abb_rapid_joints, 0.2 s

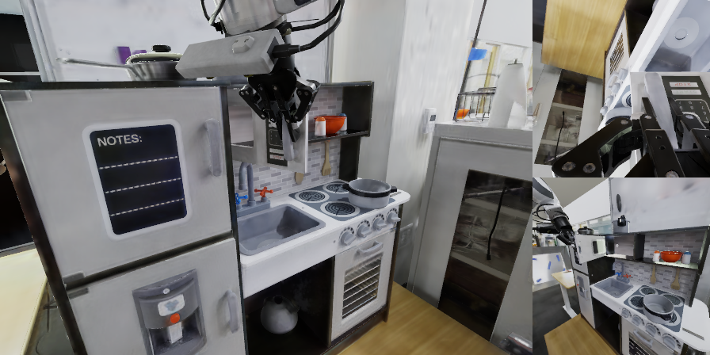R joints 21 -8 -2 -132 -35 120 109, 501 64 280, 19 -44 -88, 94 34 3, 17. Camera 157 332 342, 80 -51 -30, -55 -84 -4
MoveAbsJ [20.8,-7.6,-1.5,-131.6,-34.7,120.1,109.1], vmax, fine, tool0;
g_MoveTo 17.4;

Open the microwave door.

MoveAbsJ [22.0,-3.4,0.6,-125.8,-32.0,112.8,116.5], vmax, fine, tool0;
g_MoveTo 0.0;
